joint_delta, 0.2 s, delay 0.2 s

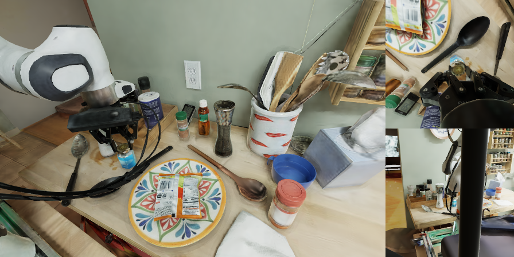R joints 25 -16 -38 -162 -16 150 -37, 361 -58 79, 1 2 -100, -60 80 1, 49. Camera 108 -494 449, 68 43 -59, 48 -87 -8

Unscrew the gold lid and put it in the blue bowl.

R510480487504462474363459
